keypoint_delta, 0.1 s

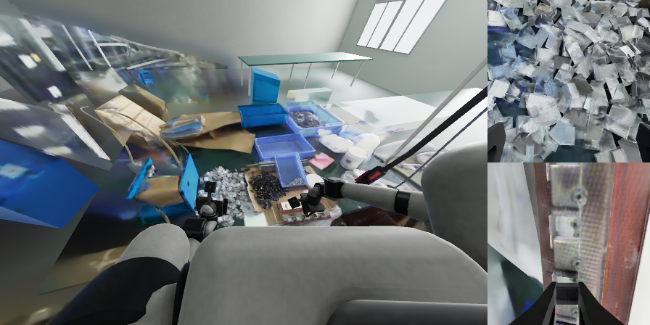R 309 650 285, -2 97 -24, -13 23 96, 14. L -132 590 325, 7 65 76, 100 0 -9, 89. Base. Camera 694, 0 72 70, 100 0 0

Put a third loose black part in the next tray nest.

R498499500498502506499499497 L500500500 B500500499
